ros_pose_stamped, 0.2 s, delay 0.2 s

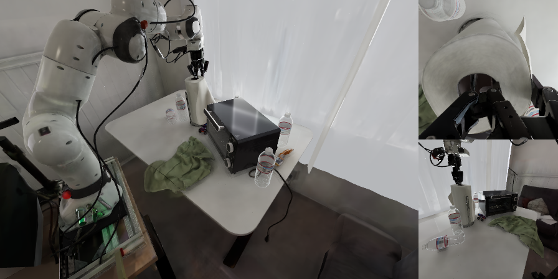R 678 299 282, 1 0 -100, 100 6 1, 37. Camera 157 -580 633, 41 66 -63, 81 -58 -7
pose: {position: {x: 0.6776, y: 0.2990, z: 0.2821}, orientation: {x: 0.684, y: 0.729, z: 0.004, w: 0.003}}
gripper: {position: 0.0371}

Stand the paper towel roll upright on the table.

pose: {position: {x: 0.6744, y: 0.2969, z: 0.3601}, orientation: {x: 0.685, y: 0.729, z: -0.001, w: -0.001}}
gripper: {position: 0.0003}
